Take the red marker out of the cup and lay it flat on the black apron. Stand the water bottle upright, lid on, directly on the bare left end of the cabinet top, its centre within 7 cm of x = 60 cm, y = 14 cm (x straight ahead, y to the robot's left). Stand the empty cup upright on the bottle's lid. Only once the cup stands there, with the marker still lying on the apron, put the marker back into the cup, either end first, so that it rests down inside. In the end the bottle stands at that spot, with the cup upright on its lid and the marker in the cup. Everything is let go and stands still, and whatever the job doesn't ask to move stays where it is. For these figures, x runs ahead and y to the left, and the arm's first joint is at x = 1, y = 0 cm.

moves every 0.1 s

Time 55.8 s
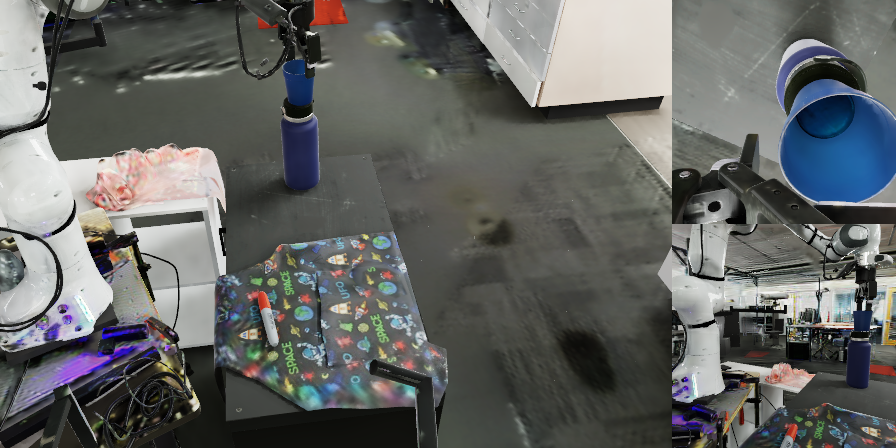C542 R477661561499600498447501585087e393576476

R487452466496490498500
R484469454493487498500
R483485447492486497500
R483501445491486496500
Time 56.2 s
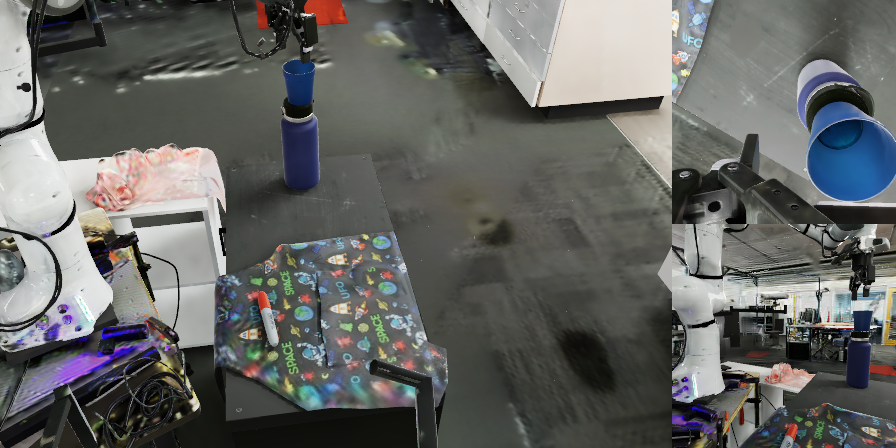C542 R474651551500600493437505578087e388573472

R483514444490485497500
R483519443489485497500
R484520444490485497500
R485521446490485497500
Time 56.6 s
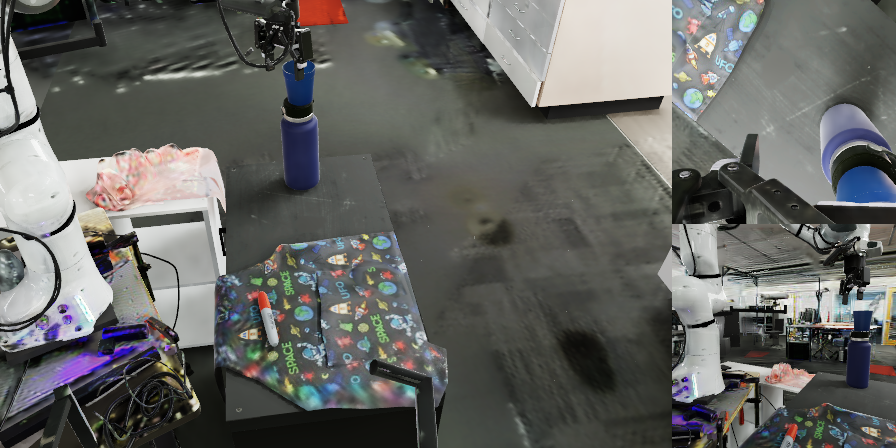C542 R470656537501599483426512567087e382570467

R486522447491484496500
R487522449492484496500
R487524450492484496500
R488525451492484497500
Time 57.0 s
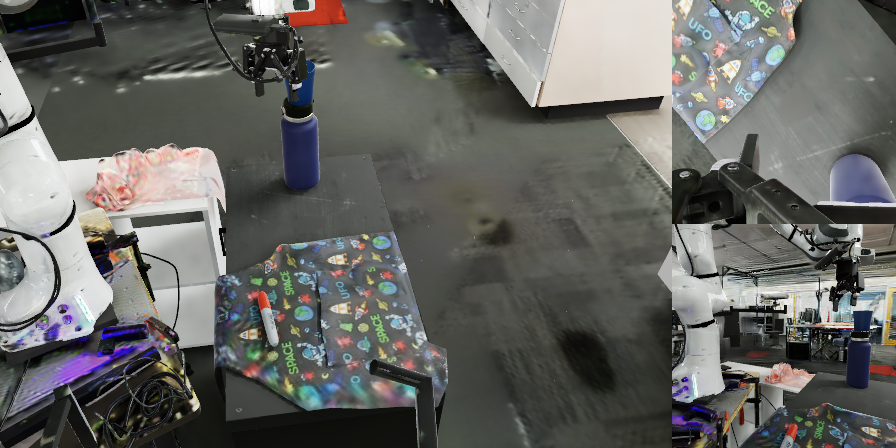C542 R467662524503596473417517553087e377569463

R489526452492484497500
R489527453492484498500
R490528454491484498500
R490528455492484498500
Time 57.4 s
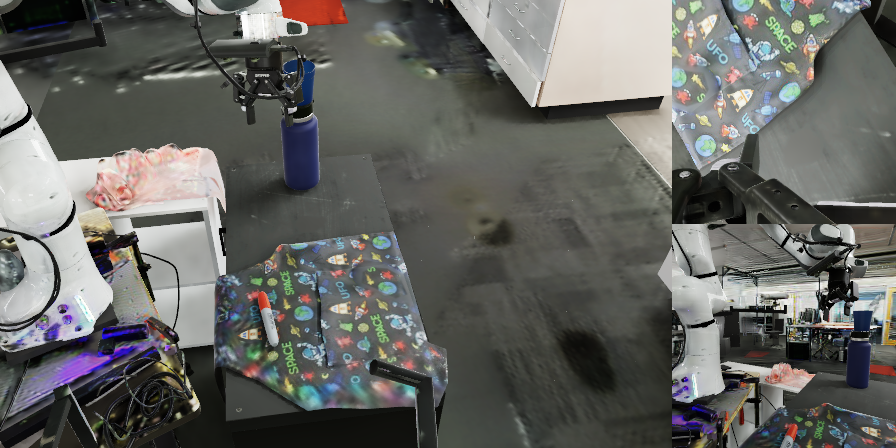C542 R464671512506593464410520538087e374568461

R490529456492484499500
R491530456492484499500
R491529458492484499500
R491531459492484500500
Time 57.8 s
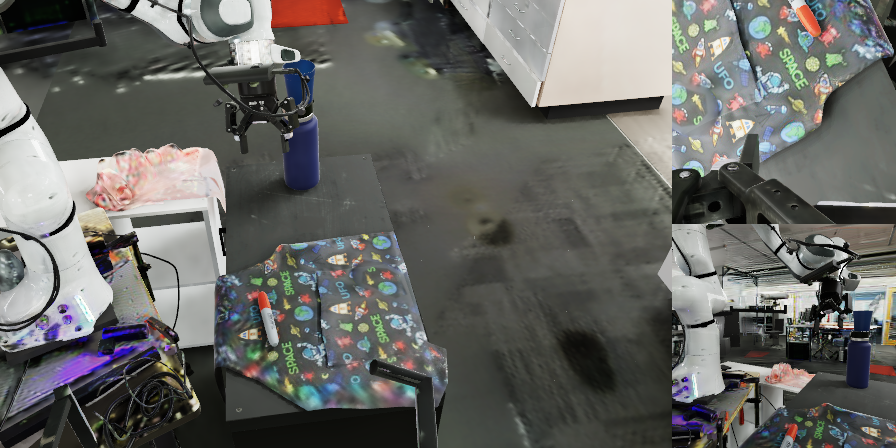C542 R462680500509589456405520523087e372568459

R491531460492484501500
R492531461492484501500
R493533462492484502500
R494535463492485502500
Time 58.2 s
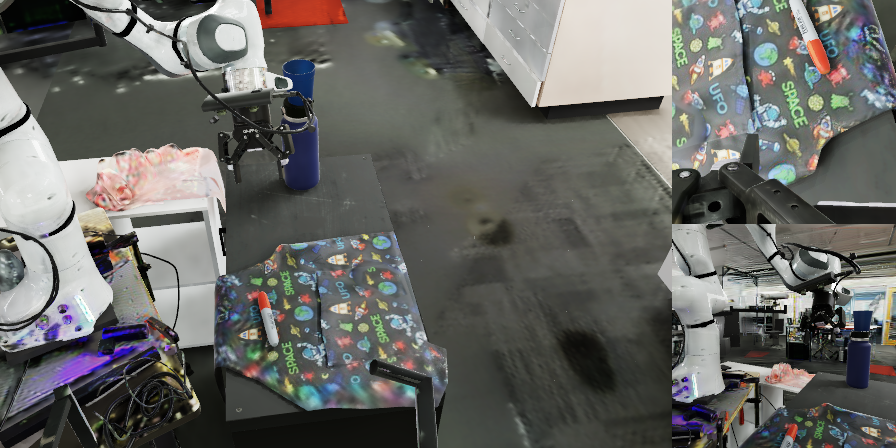C542 R460689489512584447402518507087e373568459

R494536465492485503500
R495538467492485504500
R496540468492485504500
R496540470492485504500
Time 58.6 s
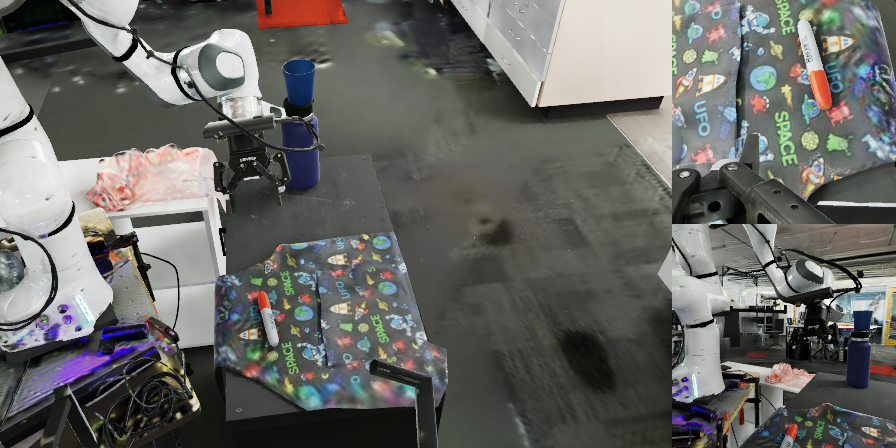C542 R458699478515579440401513493087e377569461

R497542471492486505500
R497544472493487506500
R498543475494488506500
R498534482496491504500
